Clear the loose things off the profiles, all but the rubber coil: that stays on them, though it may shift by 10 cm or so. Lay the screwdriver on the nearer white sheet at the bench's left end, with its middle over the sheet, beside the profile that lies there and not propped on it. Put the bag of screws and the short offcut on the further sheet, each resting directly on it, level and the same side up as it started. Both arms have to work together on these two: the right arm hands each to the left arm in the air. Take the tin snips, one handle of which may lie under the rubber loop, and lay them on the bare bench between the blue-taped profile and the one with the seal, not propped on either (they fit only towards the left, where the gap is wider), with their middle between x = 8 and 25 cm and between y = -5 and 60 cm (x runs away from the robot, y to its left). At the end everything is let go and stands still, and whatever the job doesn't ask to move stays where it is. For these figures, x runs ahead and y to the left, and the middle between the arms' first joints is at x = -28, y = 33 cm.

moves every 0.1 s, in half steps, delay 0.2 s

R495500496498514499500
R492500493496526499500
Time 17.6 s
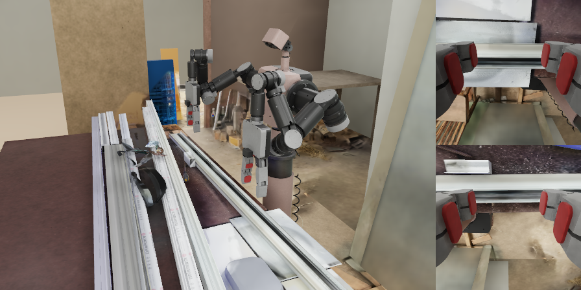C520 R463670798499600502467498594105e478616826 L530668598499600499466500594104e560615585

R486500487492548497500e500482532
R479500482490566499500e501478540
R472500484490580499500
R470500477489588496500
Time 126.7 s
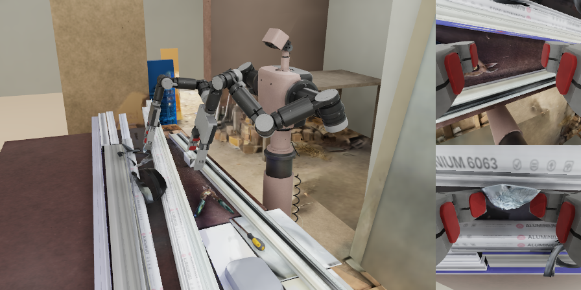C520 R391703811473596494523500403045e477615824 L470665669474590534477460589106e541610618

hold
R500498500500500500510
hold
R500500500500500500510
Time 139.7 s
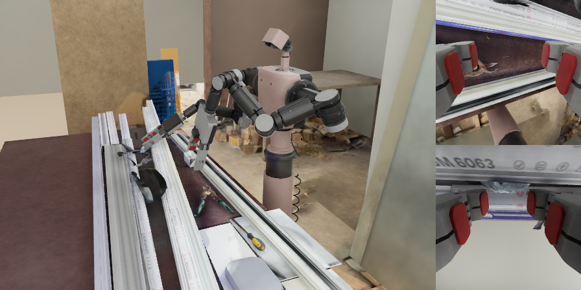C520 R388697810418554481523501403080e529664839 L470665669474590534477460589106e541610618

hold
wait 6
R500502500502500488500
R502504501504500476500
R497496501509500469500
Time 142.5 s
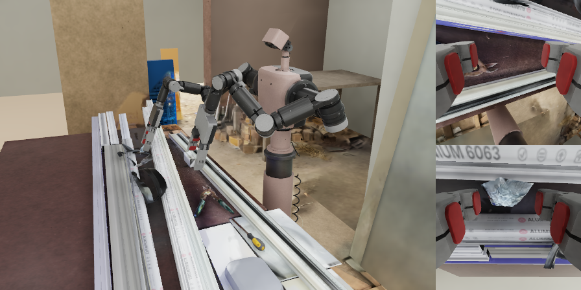C520 R388704812462592491523500403093e482627832 L470665669474590534477460589106e541610618

R496524499
R496512499500500500485
R500504500500500500484
R500500500500500500487
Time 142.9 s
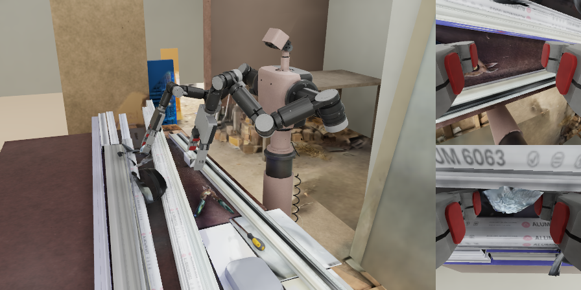C520 R387708813458591491522500402074e486633835 L470665669474590534477460589106e541610618

R500500500500500500485
R498500499500500500493
R500500500500500500491
hold
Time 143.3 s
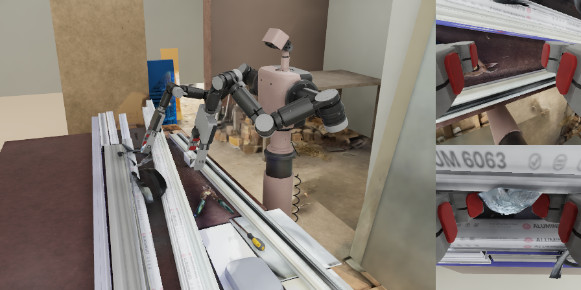C520 R387709813458591491522501402054e486633835 L470665669474590534477460589106e541610618

R500500500500500500496
hold
R500500500500500500509
R500502500500500500508
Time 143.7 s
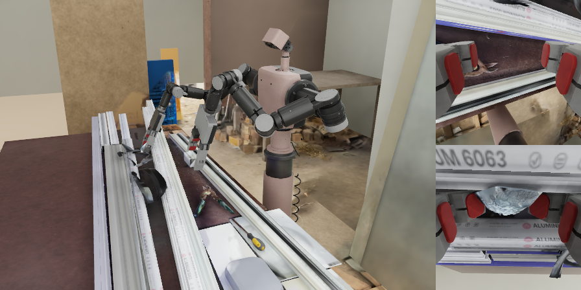C520 R387709813458591491522501402044e486633835 L470665669474590534477460589106e541610618

hold
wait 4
R500494500498498499500
R500488500
R501480503
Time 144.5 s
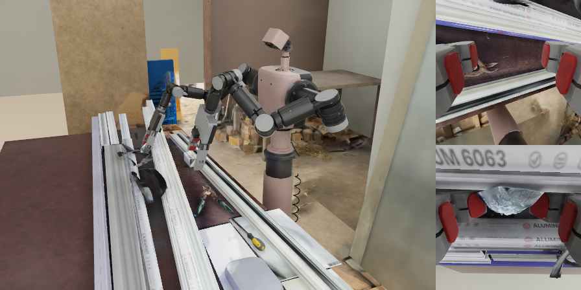C520 R388709812459591490523500403047e486633835 L470665669474590534477460589106e541610618

R506478502
R506476502
R506478502
R502486501
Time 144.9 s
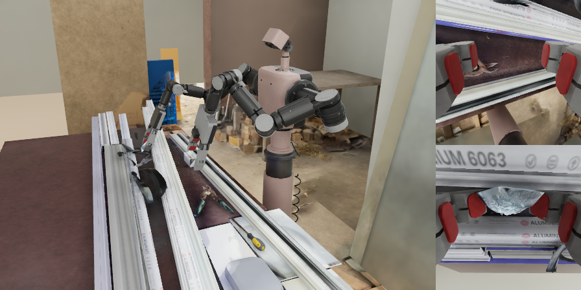C520 R389705813459591490524500403046e486632835 L470665669474590534477460589106e541610618

hold
hold
hold
hold
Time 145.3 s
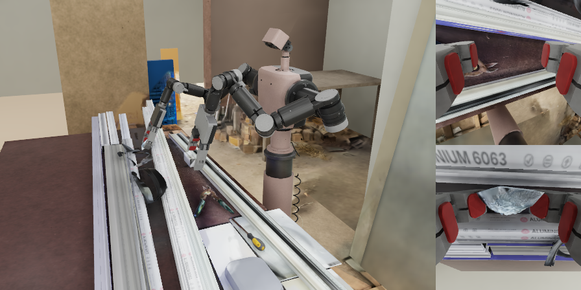C520 R389703813459591490524500403046e485631836 L470665669474590534477460589106e541610618

R502484501
R502466501
R503448499499500502500
R505438498
R517438487499496504500
R527442476499490504500
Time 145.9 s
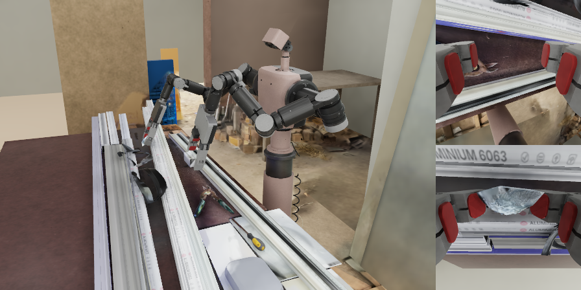C520 R390695813459591490523500403046e485629836 L470665669474590534477460589106e541610618

R550454454499480504500
R570466437499474504500
R576476420498466506500
R573478405498458506500
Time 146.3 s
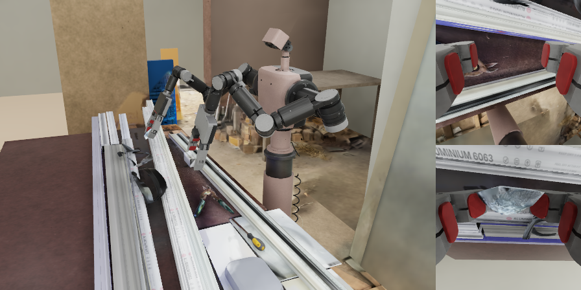C520 R400683804458589484536500407046e485630837 L470665669474590534477460589106e541610618

R559488391498454506500
R545494382496452507500e502518471
R542498379496450507500e499514466
R538498378496450507500
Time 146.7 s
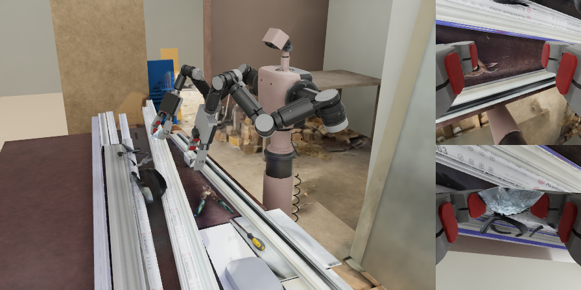C520 R413680782462587469564501423046e487634835 L470665669474590534477460589106e541610618

R537498380497452508500
R537500380498452506500
R542500379496454505500
R545500382496456505500
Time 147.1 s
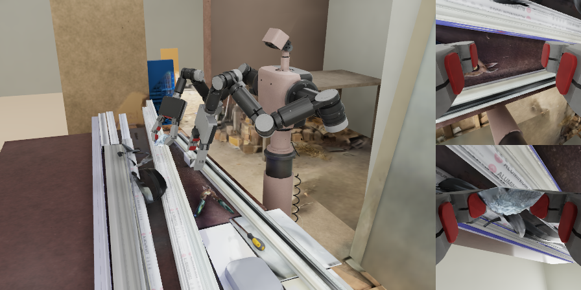C520 R421680756472585455588503452046e485635828 L470665669474590534477460589106e541610618

R549502382498458506500
R550502384498462506500
R557504384498464506500
R558506387500466506500e501492430
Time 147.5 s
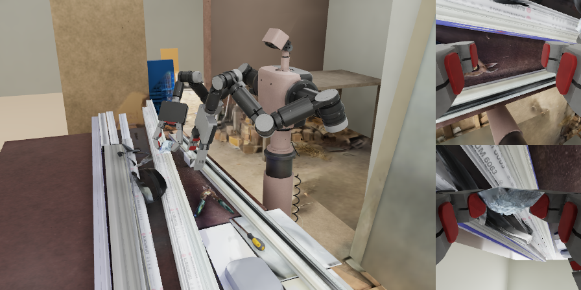C520 R430681730484583446598506481046e483632818 L470665669474590534477460589106e541610618

R562506388501468504500e505490425
R566506387499472504500
R569508391501474504500
R571508393501474504500
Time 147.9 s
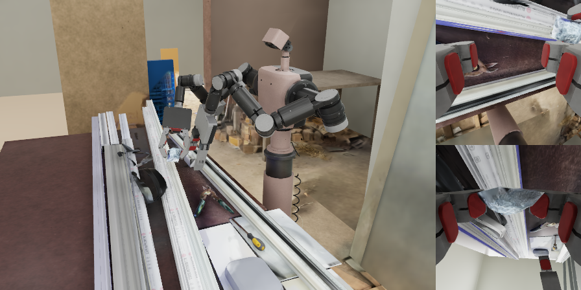C520 R442682709494582444600509502046e483630805 L470665669474590534477460589106e541610618

R567508396501474504500
R566508400501476504500
R557506414501480504500
R548504428499484502500
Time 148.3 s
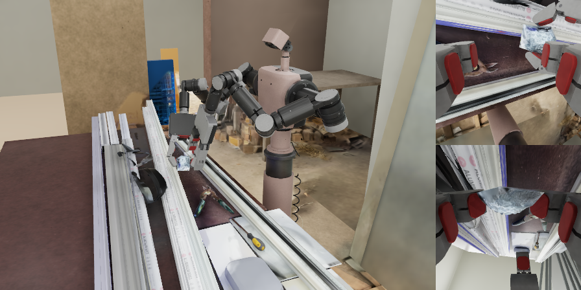C520 R456685687502583444597512520047e486626791 L470665669474590534477460589106e541610618

R535502448499488502500
R523502464501492503500
R510502482
R504500495e496490501
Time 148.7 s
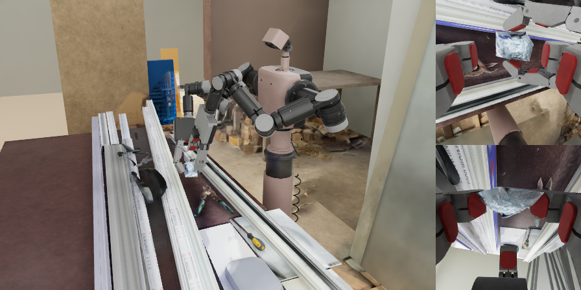C520 R465686673506583444594514531047e489620781 L470665669474590534477460589106e541610618

Re494494506
hold
hold
hold
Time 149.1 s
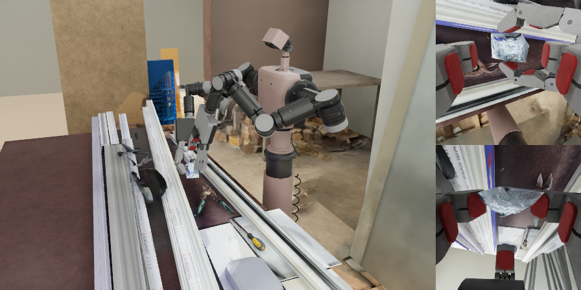C520 R466686672506583444594514532047e489619780 L470665669474590534477460589106e541610618

L493520508
L488540517
L487556521
L486562523
L489552519
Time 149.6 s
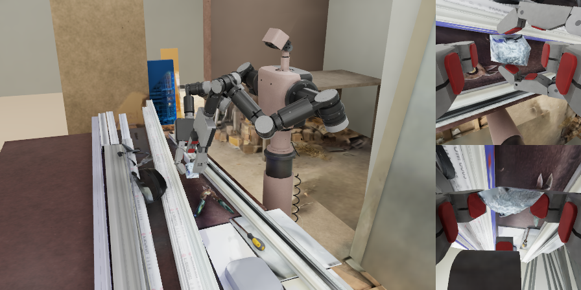C520 R466686672506583444594514532047e489619780 L467672671473590533477460589106e541613619

L492542516
L491534514
L492532512
L496518505
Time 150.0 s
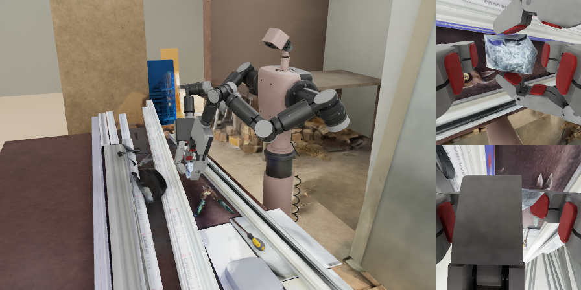C520 R466686672506583444594515532047e489619780 L465681675473590533477460589106e542617622

L502506501
hold
hold
hold
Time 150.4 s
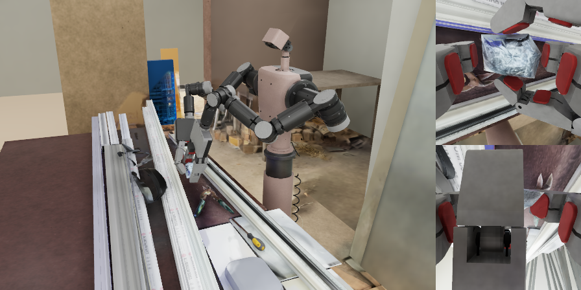C520 R466686672506583444594515532047e489619780 L464684676474590534477460589106e542618622

hold
L499502502506502500500
L499504504511504498500
L497506501514504496500
L499506502516504497500
L499502502509502499482
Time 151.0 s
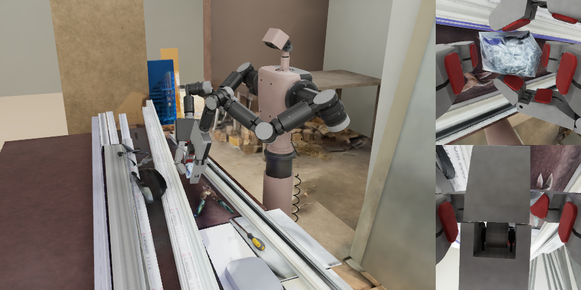C520 R466686672506583444594515532047e489618780 L464685677476588540479455587106e542619621

L500500500503500499482
L500500500500500500492
L498500499500500500487
hold
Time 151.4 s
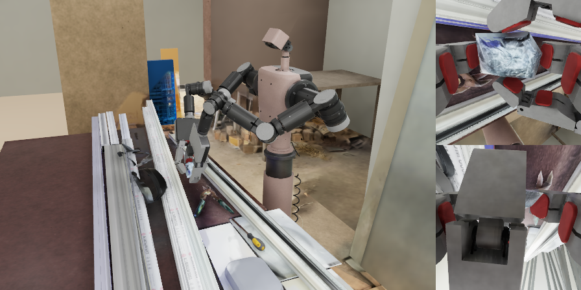C520 R466685671506583444594515532046e489618780 L464685677477587544480451585085e543618620

L500500500500500500506
L500500500500500500506
L500500500500500500506
L500500500500500500506
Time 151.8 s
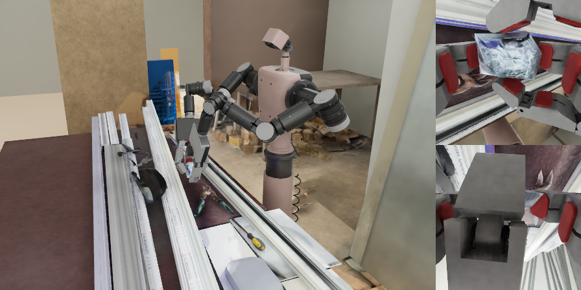C520 R466685671506582444594515532046e489618780 L464685677477587544480451585076e543618620

L499500502500500500506
L500500500500500500506
L500500500500500500506
R500498500500500500533 L500500500500500500505
R499498502500500500533 L500500500500500500505
R499498502498500499529 L500500500500500500505
R500498500500500500519 L500500500500500500505
R496488518500500500507e485490518 L500500500500500500505
R495480534e478494535 L500500500500500500505
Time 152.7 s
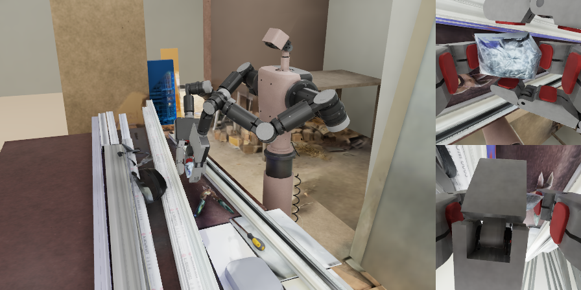C520 R465685672506583444594515532095e488619782 L464685677477587544479451585076e543618620

R480466563 L500500500500500500505
R478454583 L500500500500500500505
R476460602504500499460 L506500483498500499505
R479468611510500501460 L514500467494500498505
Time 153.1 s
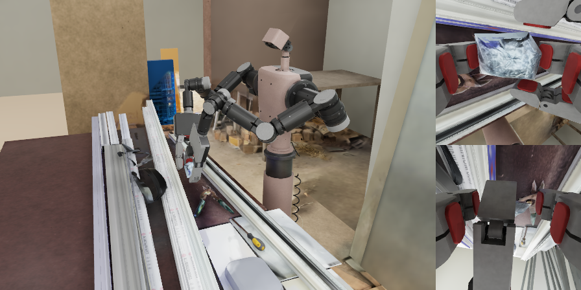C520 R464680682507583444594514532096e484618789 L464685677477587544479451585076e543618619

R481484616515500501495 L520500441491498497505
R483498617516500501500 L527500427489498496505
R487506618520500503500 L534500406485496495505
R489508619521500501500e492494535 L541500394483498494505
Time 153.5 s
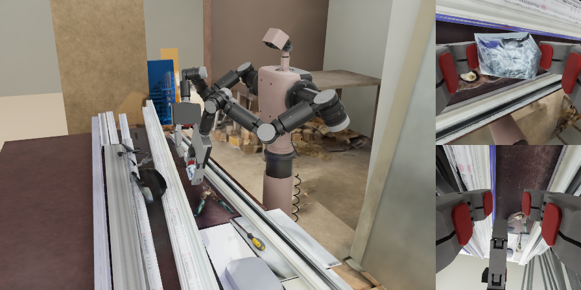C520 R460675705506587451594512533052e479617801 L468685668479589539479456587076e544619616

R489508617521500501500e493494533 L543500388483498494505
R490508615520500503500 L543498388483498494505
R489508617520500503500 L542500390485498495505
R489508619521500501500 L543502388485498495505
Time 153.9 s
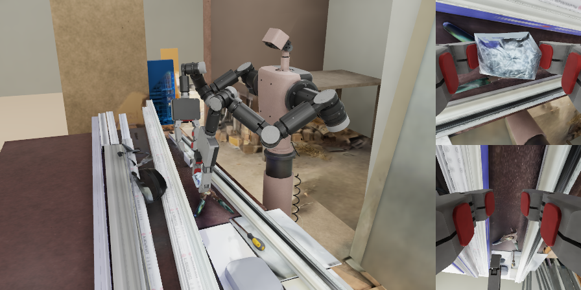C520 R458677733505594467593507535051e477615811 L478685643483595526475470592076e547618606

R489508619521500501500 L543504388485498495505
R489508619521500501500 L541506387485498495505
R490508609520500503500 L541510387487498495505
R491508600518500502500 L541512387489498496505
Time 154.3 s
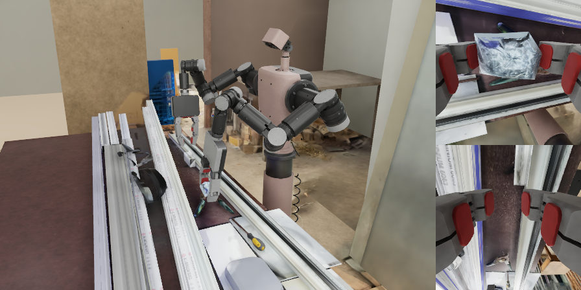C520 R456679759505598483593502536051e476613819 L487686619486598515473482594076e551618597

R493506576513498500500 L541516387491500495505
R495504551508500501500 L541518387491500495505
R498502525 L541520387491498497505
R500500506 L541522387491498495505
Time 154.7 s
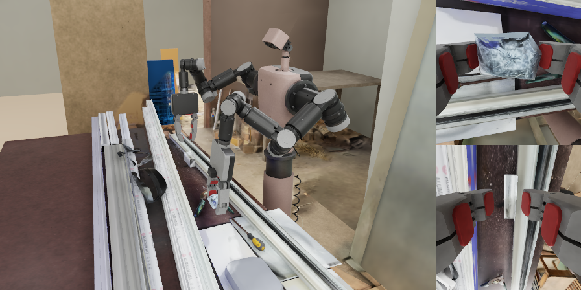C520 R454680774504600492593499536050e476612825 L494688598489599509473489596076e557617589

L543522388493498496505
L541520387493498496505
L538520395493500496505
L536520402493500496505
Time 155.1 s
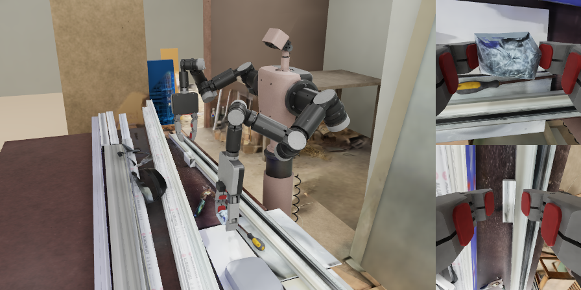C520 R454680776503600493593499536049e476612826 L504694572492600502472496596076e564616581

L527534429494498498505
L520546454496498499505
L511550481499500497505
L503546497501500498505
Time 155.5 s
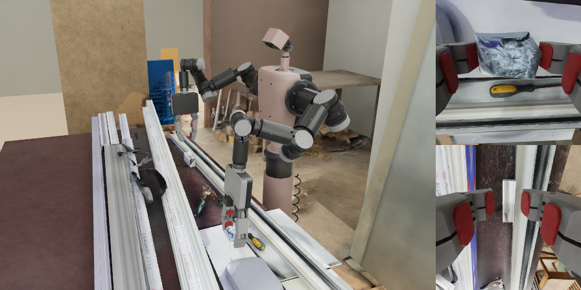C520 R454680776503600493593499536051e476612826 L509700557494600498472500596076e568615577

L502536501500500500505
L502528501500500500505
L502516501500500500516
L502504501500500500516
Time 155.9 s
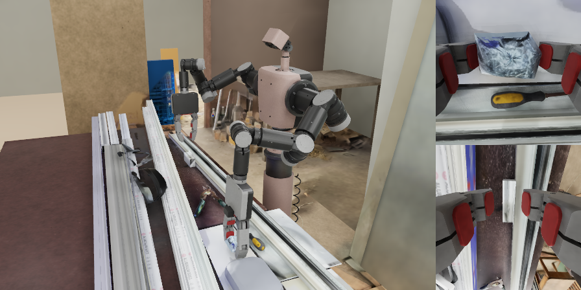C520 R454680776503600493593499536051e476612826 L509708556494600498472500596076e569618577

L500500500500500500514
L500500500500500500511
L500500500500500500512
L500500500500500500507
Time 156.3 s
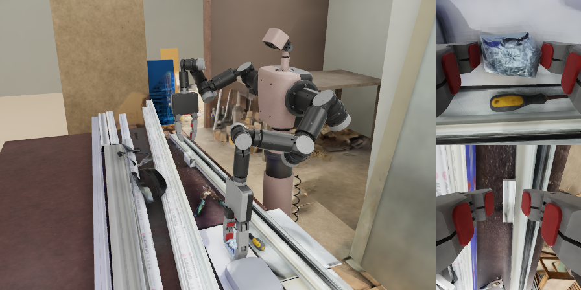C520 R454680776503600493593499536050e476612826 L509709556494600498472500596091e570619578

L500500500500500500508
L500500500500500500506
L500480500
L500460500
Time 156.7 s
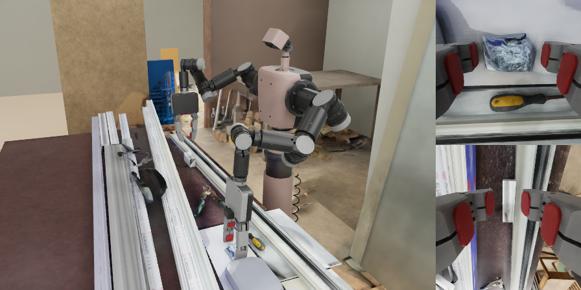C520 R454680776503600493593499536050e476612826 L509709556494600498472500596104e570619578

L496430507502498501500
L496408518503494499500
L487418555510478497460
L481440591518466496460
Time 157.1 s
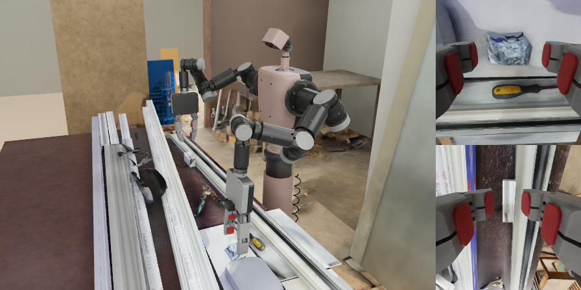C520 R454680776503600493593499536051e476612826 L510696557495600499469499595106e567613578

L477456609521462495500
L478464613521458495494
L479468616521458495500
L479470616523460495500
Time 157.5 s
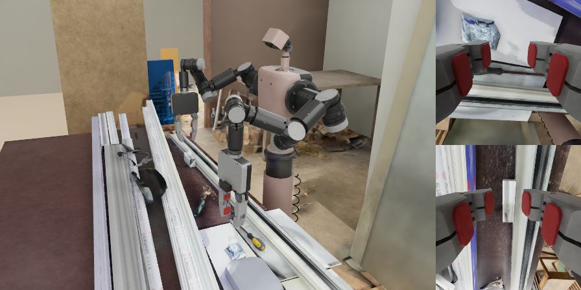C520 R454680776503600493593499536050e476612826 L507686578498599512442489581058e560608583

L480472607521462495500
L483474598518466496500
L487480574514476496500
L491488550511484498500
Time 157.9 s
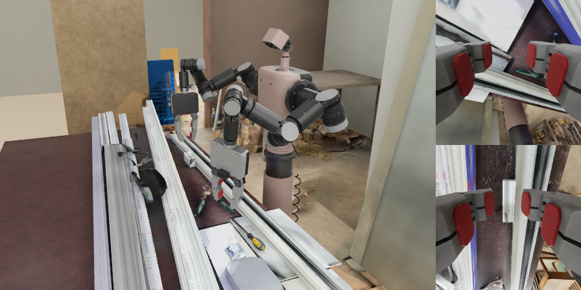C520 R454680776503600493593499536049e476612826 L502679600496596526421481558059e557609588

L496494524504492499500
L500498506
hold
hold
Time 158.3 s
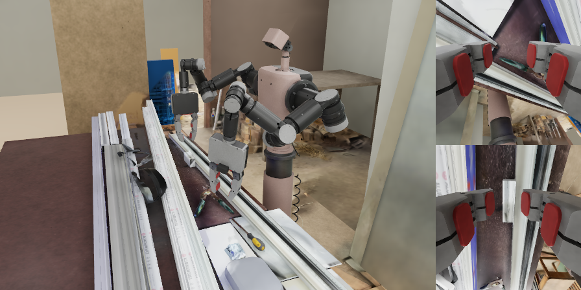C520 R454680776503600493593499536050e476612826 L501677606495595530417480552061e555611590

hold
hold
hold
hold
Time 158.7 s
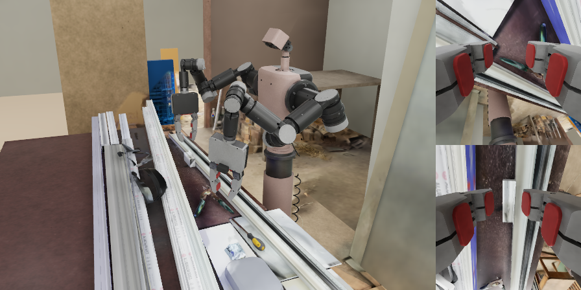C520 R454680776503600493593499536051e476612826 L501677607495595530417480552062e555611590

hold
hold
hold
hold
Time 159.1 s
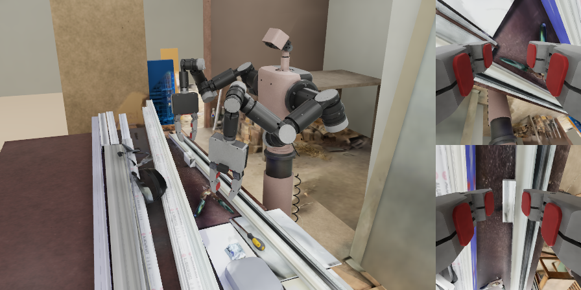C520 R454680776503600493593499536050e476612826 L501677607495595530417480552059e555611590

hold
hold
hold
hold
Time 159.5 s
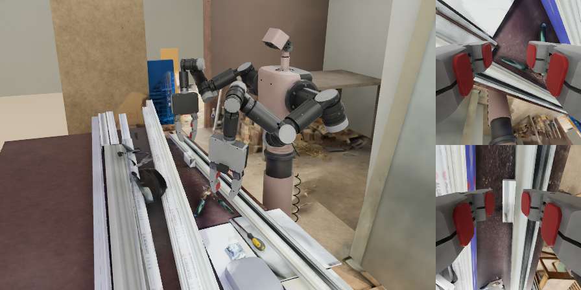C520 R454680776503600493593499536049e476612826 L501677607495595530417480552061e555611590

hold
hold
hold
hold
